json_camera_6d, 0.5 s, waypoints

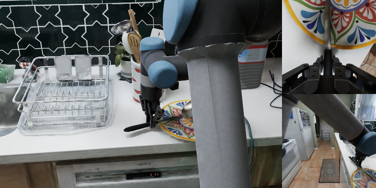R 36 96 1146, 0 87 50, 49 43 -75, 19. Camera 694, 0 -86 -50
{"arm": {"position": [0.036, 0.096, 1.146], "rotation": [0.869, -0.249, 0.427, 0.494, 0.433, -0.754], "gripper": 0.019}}

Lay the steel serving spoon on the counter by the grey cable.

{"arm": {"position": [0.115, 0.022, 1.128], "rotation": [0.920, -0.202, 0.335, 0.391, 0.481, -0.784], "gripper": 0.000}}
